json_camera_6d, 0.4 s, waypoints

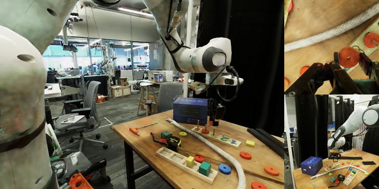R 316 121 620, 2 98 21, 13 -21 97, 36. Camera 355, -3 -98 -21
{"arm": {"position": [0.316, 0.121, 0.620], "rotation": [-0.991, -0.006, 0.133, 0.131, -0.213, 0.968], "gripper": 0.036}}

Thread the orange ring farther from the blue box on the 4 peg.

{"arm": {"position": [0.318, 0.116, 0.670], "rotation": [-0.922, -0.055, 0.384, 0.386, -0.203, 0.900], "gripper": 0.000}}
